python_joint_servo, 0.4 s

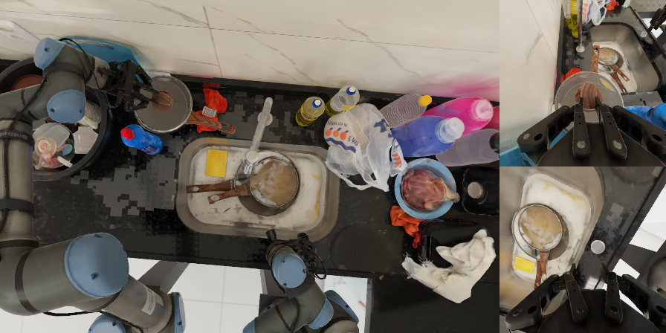R joints -51 -63 -153 -53 92 105, 252 -199 240, -2 4 -100, -92 -39 0, 54. L joints -70 -124 -75 -90 58 -242, 685 202 340, -8 -60 -80, -100 8 4, 25. Camera 456 -100 1331, 5 0 -100, 8 -100 0
right.servo_j([-0.889, -1.104, -2.668, -0.930, 1.613, 1.836])
right.gripper.move(0.054)
left.servo_j([-1.230, -2.162, -1.303, -1.578, 1.005, -4.221])
left.gripper.move(0.025)

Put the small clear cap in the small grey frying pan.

right.servo_j([-1.214, -1.269, -2.685, -0.804, 1.767, 1.305])
right.gripper.move(0.055)
left.servo_j([-1.208, -2.174, -1.314, -1.572, 1.013, -4.197])
left.gripper.move(0.000)
